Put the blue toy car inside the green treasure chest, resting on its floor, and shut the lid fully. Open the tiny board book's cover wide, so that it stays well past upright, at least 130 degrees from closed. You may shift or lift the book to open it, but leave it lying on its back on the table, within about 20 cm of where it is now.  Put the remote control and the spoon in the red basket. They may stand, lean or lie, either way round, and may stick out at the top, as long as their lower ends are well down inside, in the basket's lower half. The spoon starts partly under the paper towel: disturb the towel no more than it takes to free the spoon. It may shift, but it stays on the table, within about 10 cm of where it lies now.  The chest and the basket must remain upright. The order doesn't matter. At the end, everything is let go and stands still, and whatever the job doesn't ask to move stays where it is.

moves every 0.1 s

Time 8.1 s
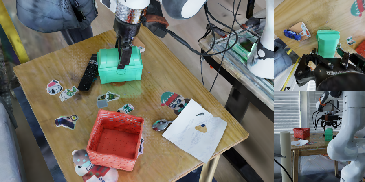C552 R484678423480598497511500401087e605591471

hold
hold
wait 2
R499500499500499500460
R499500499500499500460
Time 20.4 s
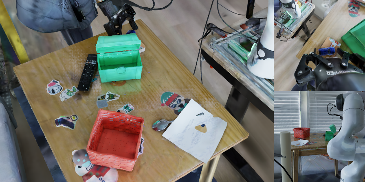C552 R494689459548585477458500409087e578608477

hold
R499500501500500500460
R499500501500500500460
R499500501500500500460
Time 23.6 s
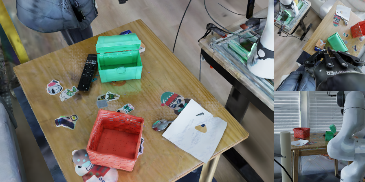C552 R487650458529592474456489411014e583603479

R488560527504524494540
R491563525504525494540
R493563521504526494540
R497564514504525494540
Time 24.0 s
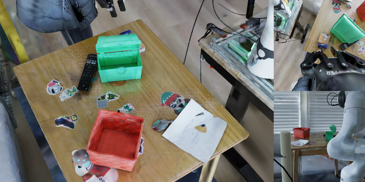C552 R483669466527592471436495424045e583604481

R501564508504525494540
R504545503503518495538
R506526500502511497529
R505509498501506499520
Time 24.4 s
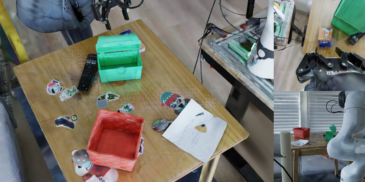C552 R483682468527591469424500435081e582604481

R504501498501504500511
R505499498
R505499498
R505499498
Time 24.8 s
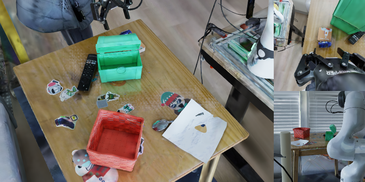C552 R483682467526591469423500437088e583603481

R505499499
R503500500
hold
hold
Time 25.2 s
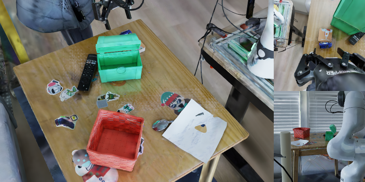C552 R484682467526591469422501437088e584602480

hold
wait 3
R501509496500498500500
R504516493
R505520492499497500500
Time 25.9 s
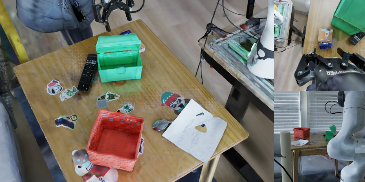C552 R484684466526591469422501437088e584602480

R506520492499497500500
R505517493499497500500
R505514495499497500500
R504511495499497501500
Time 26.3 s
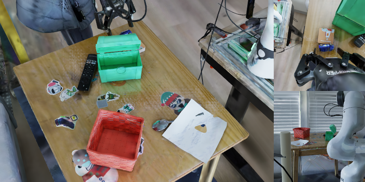C552 R486690464527591469423502437088e584602479

R503509496499497501500
R503508496499497501500
R504507496498497501500
R504508496498497501500
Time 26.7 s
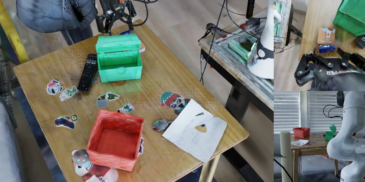C552 R486692464527591469423501436088e584602479

R503505497499497501500
R503503498
R502500498
R502499498
